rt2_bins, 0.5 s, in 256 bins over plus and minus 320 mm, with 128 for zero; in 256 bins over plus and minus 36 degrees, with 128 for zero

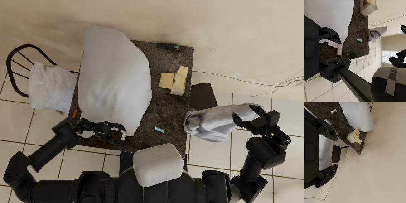R 375 -438 241, 74 33 -59, 39 -92 -3, 92. L 244 179 75, -17 -74 -65, -98 22 1, 57. Camera 131 11 1278, 26 0 -97, 1 -100 0

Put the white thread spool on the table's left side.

0 128 128 128 128 128 128 0 120 179 127 135 127 140 210
